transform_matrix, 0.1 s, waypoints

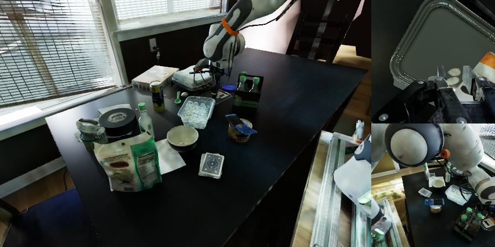R 616 -287 20, -1 1 -100, 33 -95 -1, 30. Camera 192 502 480, 51 -63 -59, -79 -61 -4
matrix: 0.945 0.326 -0.011 0.616 0.326 -0.945 0.008 -0.287 -0.008 -0.011 -1.000 0.020; gripper: 0.030

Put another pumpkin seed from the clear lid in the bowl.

matrix: 0.946 0.325 0.002 0.620 0.325 -0.946 0.006 -0.289 0.004 -0.005 -1.000 0.016; gripper: 0.031
